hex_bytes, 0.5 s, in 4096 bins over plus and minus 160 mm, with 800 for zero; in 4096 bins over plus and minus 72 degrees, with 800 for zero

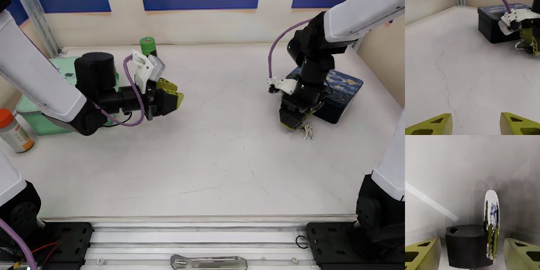R 242 464 463, -1 100 0, 78 1 63, 44. L -73 367 475, 86 23 46, 48 -1 -88, 32. Camera 477, -2 74 67, 100 3 0

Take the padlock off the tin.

7F58057698028047FCFFF800800800800800800A69
